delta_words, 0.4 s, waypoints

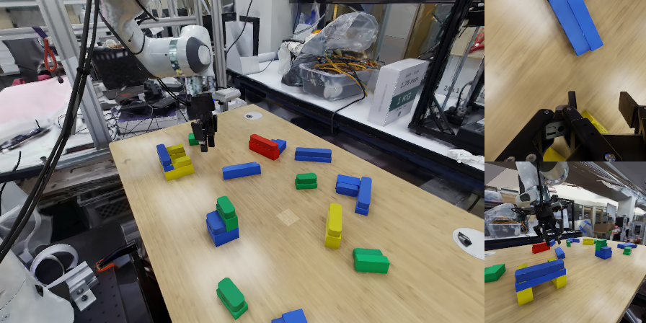R -131 406 704, 2 97 -25, -29 -23 -93, 51. Camera 508, -3 56 83, 100 5 0

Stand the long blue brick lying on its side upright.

R right 102 down 26 near 8 tipnear 9 ccw 28 tipleft 6 close 1
